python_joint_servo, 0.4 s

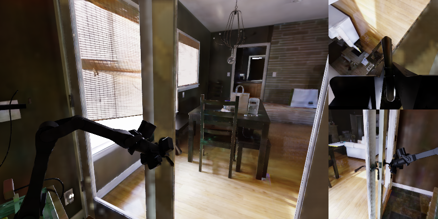R joints -13 108 76 -2 -5 131, 530 -108 159, 82 -11 -56, -31 74 -59, 11. Camera 27 -608 546, 68 70 -22, 71 -70 0
arm.servo_j([-0.228, 1.887, 1.332, -0.040, -0.081, 2.287])
arm.gripper.move(0.011)

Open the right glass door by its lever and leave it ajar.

arm.servo_j([-0.131, 2.045, 1.555, -0.109, 0.068, 2.383])
arm.gripper.move(0.000)
